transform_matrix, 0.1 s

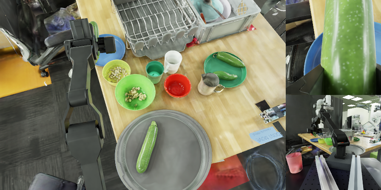R 483 470 110, 56 50 -66, 66 -75 -1, 35. Camera 164 6 743, 35 24 -91, 56 -83 0
matrix: 0.503 0.659 0.559 0.483 0.433 -0.752 0.497 0.470 0.748 -0.007 -0.664 0.110; gripper: 0.035

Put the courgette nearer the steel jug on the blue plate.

matrix: 0.499 0.658 0.563 0.486 0.428 -0.753 0.500 0.472 0.753 -0.008 -0.657 0.111; gripper: 0.029
